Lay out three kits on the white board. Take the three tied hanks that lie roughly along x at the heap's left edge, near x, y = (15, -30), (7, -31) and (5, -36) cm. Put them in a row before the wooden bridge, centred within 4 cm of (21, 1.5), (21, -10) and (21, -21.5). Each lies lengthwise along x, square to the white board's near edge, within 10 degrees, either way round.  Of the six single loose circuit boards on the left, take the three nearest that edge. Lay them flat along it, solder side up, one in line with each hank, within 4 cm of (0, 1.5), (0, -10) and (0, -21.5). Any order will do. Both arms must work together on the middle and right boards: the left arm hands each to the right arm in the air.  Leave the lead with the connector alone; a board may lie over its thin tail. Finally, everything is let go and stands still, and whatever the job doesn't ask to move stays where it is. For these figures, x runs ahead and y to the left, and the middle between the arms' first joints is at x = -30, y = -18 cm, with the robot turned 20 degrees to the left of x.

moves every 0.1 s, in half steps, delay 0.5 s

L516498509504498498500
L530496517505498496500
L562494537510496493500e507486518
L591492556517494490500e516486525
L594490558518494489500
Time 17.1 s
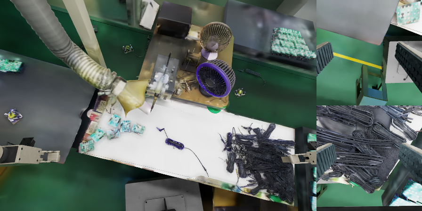C568 R647653257499600499600501507076e683617230 L420649256500600500600500508076e399611214

L598488559518494489500
L570492543513496492500
L544496525506498495500
L520498510
L506498502
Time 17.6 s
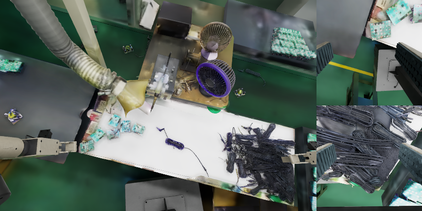C568 R647653257499600499600501507076e683617230 L438647267507599512599491513076e403610218

hold
hold
hold
R492500501500500500468 L498502499500492500478
R484500505500500500468 L497504498498482499478
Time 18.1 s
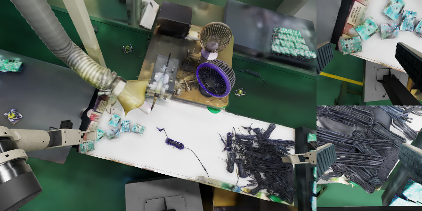C568 R647653257499600499600501507076e683617230 L449646274511598519598486514076e411611222

R463500509500500500476e498478523 L496510495494462498483
R446500512500500500493e490472533 L494514495492446497500
R433500519 L495518494491438496500
R415500523 L493518492491432496500
R409502521507504500500 L493518492491430496500e520508500
R407506520512508501500 L493520492490430497500e516504502
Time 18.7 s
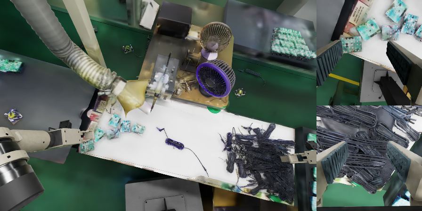C568 R642653258499600499600501507044e680616232 L448647273508598519594486531054e413612222

R411514518522512501500e445506513 L490518493490430497500
R415518516533520503500e448518499 L493518492491430496500
R429522511539524502500 L495518494491430496500
R437526507540526503500 L495518494488430496500
R449524504536520502500 L495518494490436497500e512500501
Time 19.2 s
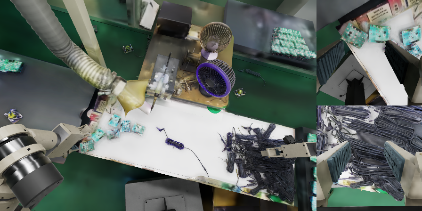C568 R620654264499600504600501503044e667614240 L445652272501599513555489583054e420616221

R459520501529516502500 L495516494492440497500e503500500
R473512499519512502500 L494510495494458498500
R484508498510506500500e476520479 L498506496497476498500
R493504500e486516485 L498502499498490499500
R497502498
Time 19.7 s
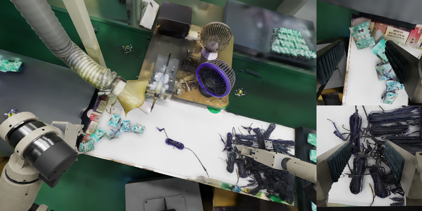C568 R602659268502592539598506482044e655620238 L444657270499600503491497600054e428618221

hold
hold
hold
R499506504 L502508501
R497512510 L503516500
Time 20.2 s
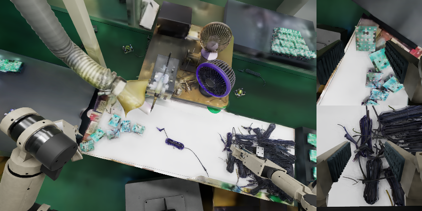C568 R598661268503588547597509476044e649624235 L442658269500600500469500595054e429619221

R498524519 L503532500500502500500
R498534526 L503546500
R502536524e510514483 L501548498499502502500
R504536521e510516480 L498546499e481512486
R502532514 L498538499e480510487
R503526512 L497530498
R501516508 L500520497
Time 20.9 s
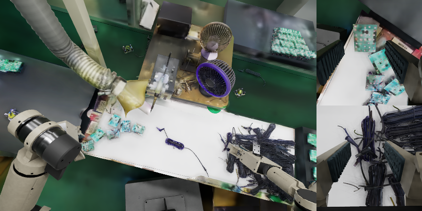C568 R597666272503588547597509477044e651625234 L443665270500600501470499595054e428620219

R502510504 L498512499
R502504501500502500476 L498506499500500500460
R502500501500502500476 L498502499500500500460
R500500500500500500484 L500500500500500500460
R500500500500500500495 L500500500500500500460
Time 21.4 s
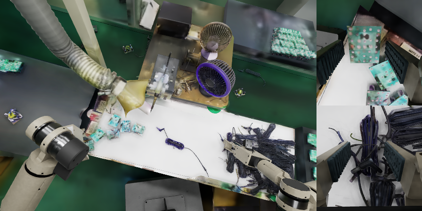C568 R598673276503588547597509476044e654626232 L443674269500600500471500596054e425623216

R500500500500500500495 L500500500500500500460
R500500500500500500495 L500500500500500500460
R500484500500500500505 L500484500
R500468500 L500468500
R478454509 L521454498
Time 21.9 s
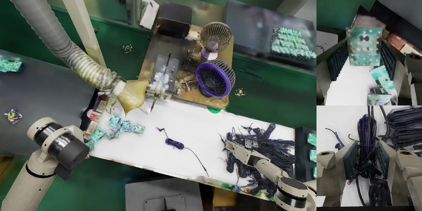C568 R598673276504588547597509476026e653626232 L443674269500600500471500596041e425623216

R460446517e444484521 L541444496
R458460519e449488514 L542460497
R465476513 L537478498
R482488507 L520490497
R496498502 L506496499
hold
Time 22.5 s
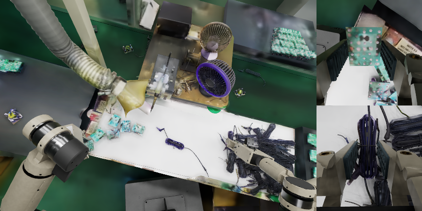C568 R594664278504588547597508476026e649624235 L447665268499600500471500596041e428622218

hold
R488500506502498501500 L513500500500504500490
R476500512 L527500498500508500490
R446502525501496506500 L557502491500514500490
R421504535501492508500 L582504487500520500490
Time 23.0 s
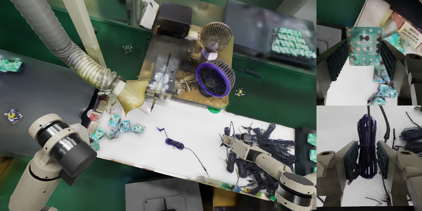C568 R590662280504588547597509476025e641622237 L452662268500600500471500596041e433620220

R406504542502492507500 L602504484500526500490
R395506546501492508500 L613504483500530500490
R392504546501490508500 L617504481498530499490
R394504548501492508500 L616502482498530499490
R395506546501492508500 L616502482500530500490
R396506544504492508500 L616502482500530500490
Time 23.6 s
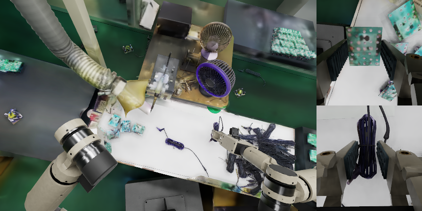C568 R573663287497587548597514481025e633618239 L469663266500600500487500599041e442619221

R414512538502494507500 L601512486500526500490e548470506
R430522530 L585522487500520500490e539474505
R448526523 L552534491502510501490
R460526517 L525544496
R477522510 L508534496
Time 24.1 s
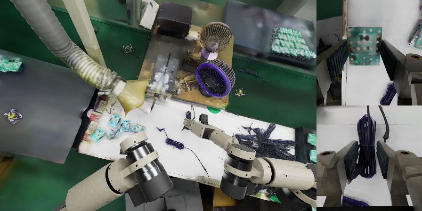C568 R544665300485586549597523489025e615608240 L501664261500600500515500599041e458615222

R496512509 L502520497
R500506503501500498519 L500508500500500500514
R502500501500500500519 L500500500500500500514
R500498500500500500513 L500500500500500500512
hold
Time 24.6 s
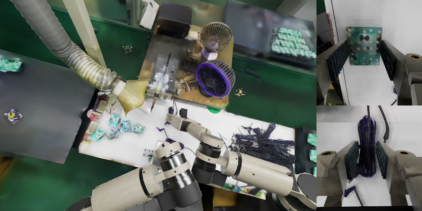C568 R531672306483586548597524490024e600600235 L514672259500600500524500597041e465612222

hold
hold
hold
R502488494 L500488500
R505478486 L500476500
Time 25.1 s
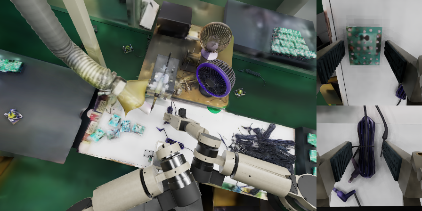C568 R531672306483586549597524491041e600598236 L514674259500600500524500597053e465612222

R515462474 L496458502500498497500
R525448461497500500500 L488446503500496497500
R551464449494504498500 L462464511502484494500
R574486438489508494500e556540512 L437482517503472490500
R586496430486510495500e553550500 L410492520504462485500
R588496424486510495500 L396494524505456484500
R589496425485510494500 L391496525505456484500
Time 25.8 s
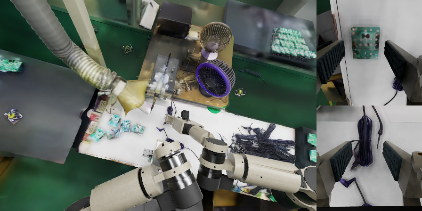C568 R534664300484586548597523490041e607600240 L512665259501600500522500597053e462613222

R589496425485510494500 L391494525505456484500
R589496425488510493500e537548478 L391494525503456482500
R589498425486510492500e532550471 L391494525503456482500e471532465
R589498422485510494500 L389494527505454484500e488528466
R591496423486510495500 L395494523504454481500
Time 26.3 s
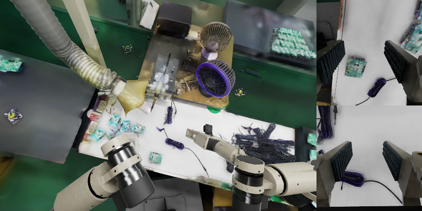C568 R557662281493592538597515479041e622609242 L489662265513599507487495599053e448621219

R582498432486510495500 L403494522505460484500
R571498439486508495500 L414494520504466488500e496504489
R548498456492506497500 L442496514502476491500e514500498
R529498475496504499500e521498506 L470498507500486493500
R514500488e518490513 L485500504501494498500
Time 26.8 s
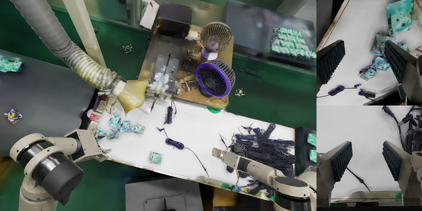C568 R582660260503596527595505469041e631619238 L459660272524595519446497584053e438628212

R504500501 L496500502
hold
hold
hold
R502506501 L502508501
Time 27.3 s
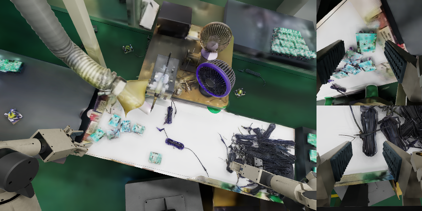C568 R594660250507598519593500464041e636623235 L445659275527593526431500572053e436629210

R502514504 L505516504
R502530507 L511530506
R504542511e534498505 L516542509e526510485
R506544509e534498505 L514546508e528510486
R508540509 L514542508
R505534506 L510536507
R504528505 L508530506
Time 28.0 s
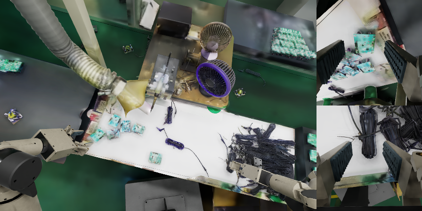C568 R594663251507598520593501464041e639623235 L446662277527593526431499572053e436630209

R503518502 L506518505
R503510502 L504510501
R502504501500500500482 L502504501500500500460
R500502500500500500482 L500502500500500500460
R500500500500500500487 L500500500500500500460
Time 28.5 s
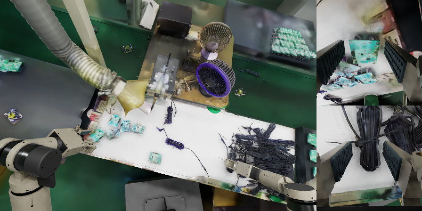C568 R595673253507598520593501464041e645624235 L449673279527593526431499572053e440632206

R500500500500500500494 L500500500500500500460
R500500500500500500494 L500500500500500500460
R500500500500500500494 L500500500500500500460
R500484500500500500504 L500484500
R500468500 L500468500
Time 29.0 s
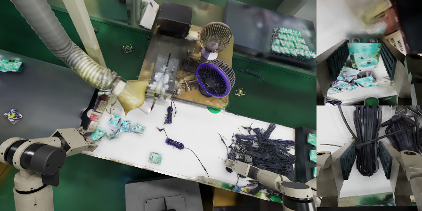C568 R595675253507598520593501464029e646624235 L450674279527593526431500572041e440633205

R484454515 L521454496
R470446530 L540446490
R470460533 L542460491
R474476528 L535476494
R486488515 L518490496
R498496503 L506498499
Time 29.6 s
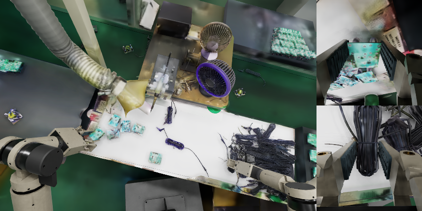C568 R594669254507598519593500464029e644622236 L451668278526593526431500572041e441631207

hold
hold
R490500510 L515500496498506499490
R480502523502496501500 L529498492498512499490
R459502547502494504500 L563496483500526500490
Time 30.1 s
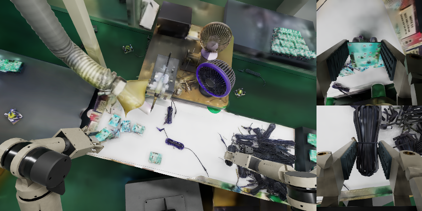C568 R589663260507598520593500464029e637617241 L458662277527593526431499572041e447630209

R441502568502492504500 L592496474500540500490
R430500583502490504500 L610496468500546500490
R424502591502490507500e443466509 L618496466500548500490
R420502592502490507500e435466503 L621496466500550500490e510488513
R418502588501492506500 L619496465500550500490e503484522
R427508583504492505500 L615498464500550500490
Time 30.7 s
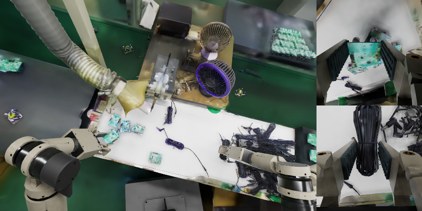C568 R581663269504598521595503468029e633612243 L471661274531593520446500584041e450629210

R436516575504492505500 L618494466500550500490
R462532547 L610494470500546500490
R483544522 L602494472500542500490e514456538
R492536507 L570496480502530501490e494464538
R497520500 L534500491502516501490
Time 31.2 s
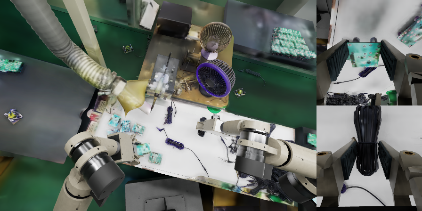C568 R559665293496597522597509477029e618602245 L504661264537593503491500600041e455624214

R500510500500500500526 L516500495500508500490
R500502500500500500526 L504498498e480488517
R500500500500500500519 Le475492516
L495500504
hold
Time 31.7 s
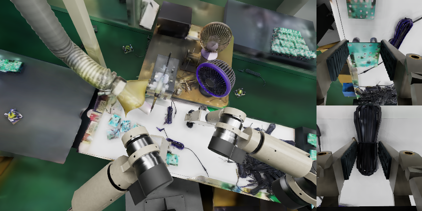C568 R554673300494597523597511479029e608598243 L526660258537593491523500597041e460616221

hold
hold
hold
hold
hold
